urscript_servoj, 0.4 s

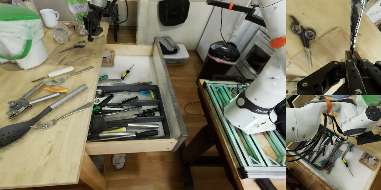R joints -30 48 3 -66 16 127 -87, 745 -340 86, 32 13 -94, -73 66 -16, 4. Camera 499 358 457, -6 -66 -75, -100 0 7
servoj([-0.5253, 0.8390, 0.0490, -1.1578, 0.2806, 2.2089, -1.5125])
rq_move(243)

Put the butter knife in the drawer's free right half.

servoj([-0.6646, 0.7875, 0.1159, -1.2784, 0.3363, 2.2064, -1.8158])
rq_move(255)
